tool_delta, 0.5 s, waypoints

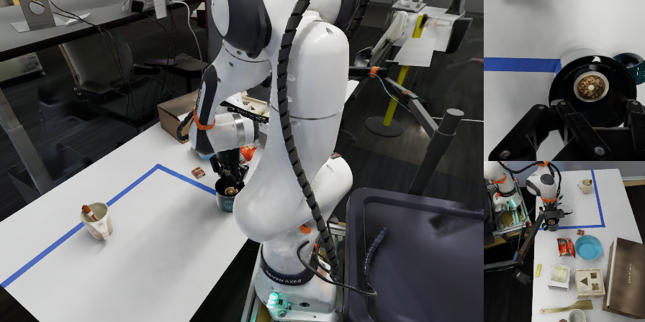R -41 700 747, 1 100 -2, 87 -1 -50, 49. Camera 797, 0 63 78, 100 0 0

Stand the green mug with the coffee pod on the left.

R488458479502501482485
